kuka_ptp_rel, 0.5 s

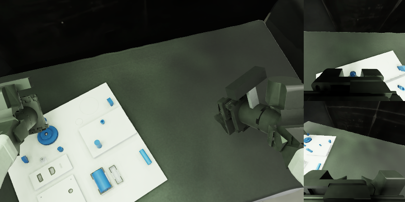R joints -13 73 49 -21 -25 -23, 331 -268 134, 72 27 -64, 35 -94 0, 48. L joints -2 115 82 -19 0 0, 485 235 59, 62 -2 -78, -3 -100 0, 12. Camera 140 -7 754, 41 -12 -90, -29 -96 0

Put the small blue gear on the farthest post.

R: GRIP(47.5)
L: PTP_REL {A1 0.00, A2 -0.01, A3 -0.28, A4 0.63, A5 -0.05, A6 0.03}
L: GRIP(0.0)
